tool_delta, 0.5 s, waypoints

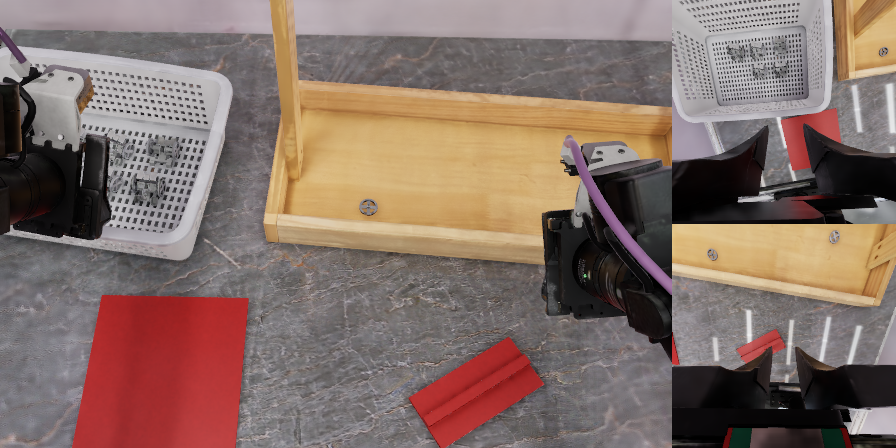R 238 668 287, -4 83 56, 100 -1 8, 36. L -278 650 373, 11 77 63, 98 2 -19, 54. Camera 841, 0 88 47, 100 0 0

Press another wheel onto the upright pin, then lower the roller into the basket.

R500500500500500500501 L457539448508504489501
